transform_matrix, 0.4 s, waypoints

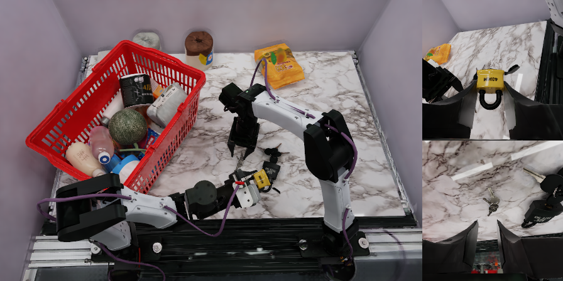R 284 -45 55, -1 1 -100, -27 -96 -1, 34. L 145 -77 154, 41 -91 -3, -86 -37 -34, 44. Camera -162 56 938, 49 -1 -87, -2 -100 0
right matrix: 0.963 -0.271 -0.008 0.284 -0.271 -0.963 0.012 -0.045 -0.011 -0.009 -1.000 0.055; gripper: 0.034
left matrix: -0.293 -0.865 0.407 0.145 -0.165 -0.374 -0.913 -0.077 0.942 -0.335 -0.033 0.154; gripper: 0.044

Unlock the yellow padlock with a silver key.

right matrix: 0.949 -0.313 -0.032 0.270 -0.314 -0.949 -0.013 -0.048 -0.027 0.022 -0.999 0.011; gripper: 0.033
left matrix: -0.293 -0.865 0.407 0.145 -0.168 -0.373 -0.913 -0.077 0.941 -0.335 -0.036 0.154; gripper: 0.000
